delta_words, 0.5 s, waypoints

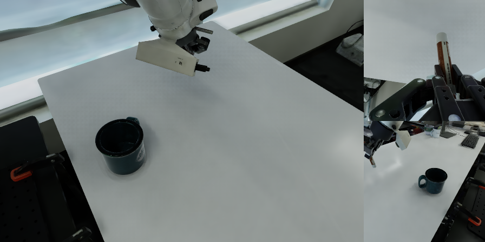R 26 363 588, 22 78 59, -92 -4 39, 17. Camera 506, 1 75 66, 100 -2 0

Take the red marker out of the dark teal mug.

R right 29 down 59 away 17 tipaway 1 cw 1 tipright 3 close 17
